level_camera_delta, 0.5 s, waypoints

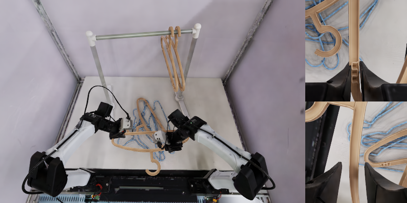R 91 807 275, -55 82 -17, -28 1 96, 37. L -144 824 349, 69 72 4, 6 0 -100, 12. Camera 958, 1 82 57, 100 -1 0

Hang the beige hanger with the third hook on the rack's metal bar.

R557447492499516504501 L505495505494494495488
